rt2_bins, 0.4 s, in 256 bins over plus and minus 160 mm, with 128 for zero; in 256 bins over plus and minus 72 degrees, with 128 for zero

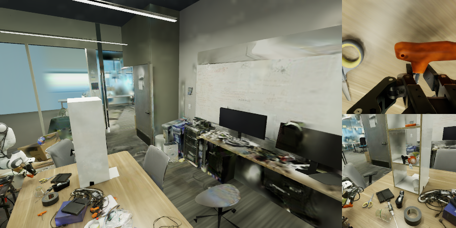R 340 353 67, 24 19 -95, -63 78 0, 19. Camera 850 -1805 1152, 50 83 -24, 86 -51 0

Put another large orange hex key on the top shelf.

0 128 128 139 128 128 128 255
